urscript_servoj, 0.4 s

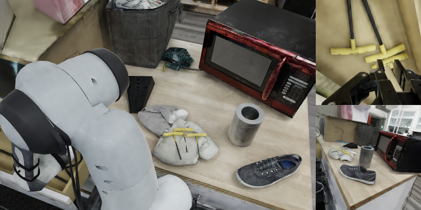R joints 56 15 15 -151 -4 188 12, 152 500 -10, 7 38 -92, -88 46 13, 22. Camera -151 -93 854, 62 22 -76, 33 -94 -1
servoj([0.9709, 0.2544, 0.2600, -2.6311, -0.0764, 3.2776, 0.2166])
rq_move(190)

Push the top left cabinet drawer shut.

servoj([1.1220, 0.2241, 0.1892, -2.6915, 0.0320, 3.3292, 0.2847])
rq_move(254)
